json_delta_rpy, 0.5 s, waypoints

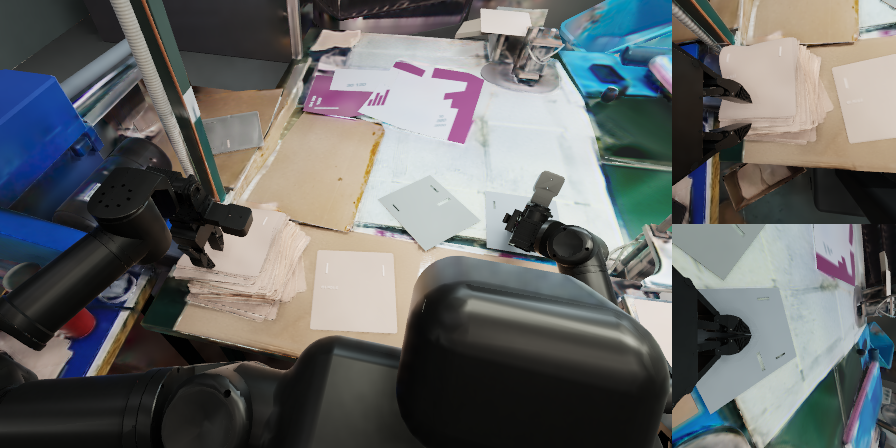R 640 -243 22, 66 -22 -72, -31 -95 0, 0. L 328 462 110, 9 0 -100, -100 3 -9, 36. Camera -64 100 802, 61 13 -78, 21 -98 0

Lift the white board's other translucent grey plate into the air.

{"right": {"position": {"x": -7.9, "y": 2.0, "z": 17.3}, "rotation": {"roll": -1.5, "pitch": 1.1, "yaw": 1.9}, "grip": 0.30}}
